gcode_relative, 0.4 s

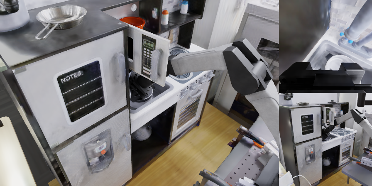R 584 93 -3, 62 35 -70, 48 -88 -1, 30. Camera 100 525 596, 54 -52 -66, -69 -73 0

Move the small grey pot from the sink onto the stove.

G91 G1 X1.0 Y0.7 Z-4.4 A0.0 B0.0 C0.0 S30.0
